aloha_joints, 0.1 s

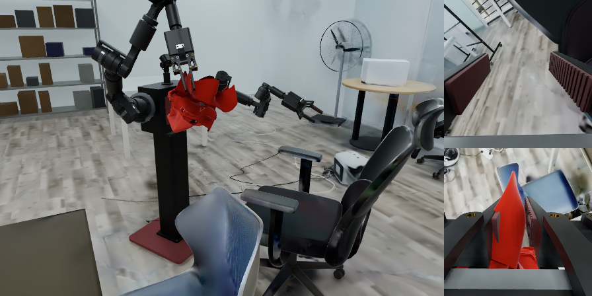R joints 49 31 21 -53 57 127 56, 553 -540 1189, 47 -28 -84, -73 -66 -18, 21. L joints 35 53 -58 -100 -11 80 -28, 740 365 907, 91 3 -41, -21 -83 -52, 70. Camera 1330 -1475 1393, -53 78 -34, 83 56 0
[0.619, 0.929, -1.012, -1.752, -0.196, 1.402, -0.491, 0.81, 0.853, 0.549, 0.368, -0.918, 1.000, 2.215, 0.980, 0.24]

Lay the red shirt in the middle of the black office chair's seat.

[0.615, 0.921, -1.023, -1.749, -0.221, 1.397, -0.475, 0.82, 0.857, 0.555, 0.370, -0.909, 0.999, 2.214, 0.970, 0.00]
